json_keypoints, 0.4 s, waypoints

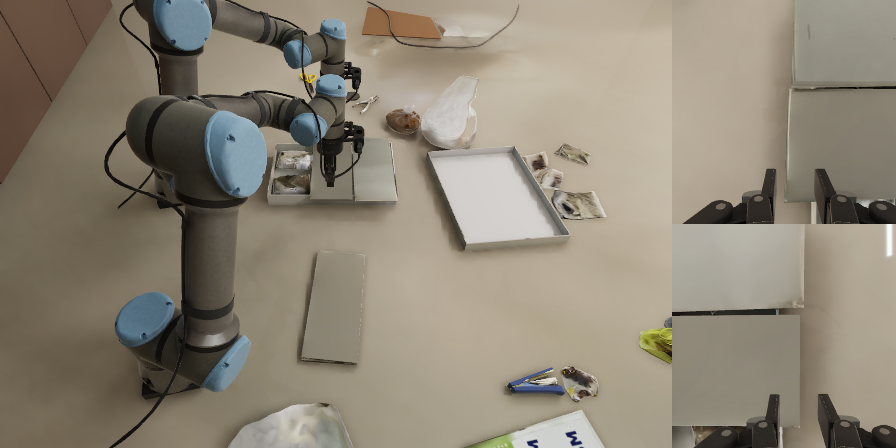R 468 119 128, 0 -1 -100, -23 -97 0, 32. L 539 418 133, 0 0 -100, -22 -97 0, 32. Camera 280 -787 977, 15 64 -75, 98 -22 0
{"right": {"points": [467.8, 119.2, 247.9, 473.9, 143.9, 127.8, 462.1, 93.1, 128.1]}, "left": {"points": [538.9, 418.0, 253.0, 533.2, 392.9, 133.0, 544.8, 443.5, 133.1]}}

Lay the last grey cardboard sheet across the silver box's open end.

{"right": {"points": [492.5, -6.6, 233.2, 499.3, 17.8, 113.1, 486.5, -32.1, 113.3]}, "left": {"points": [539.2, 418.2, 252.5, 533.4, 392.8, 132.5, 545.0, 443.8, 132.5]}}
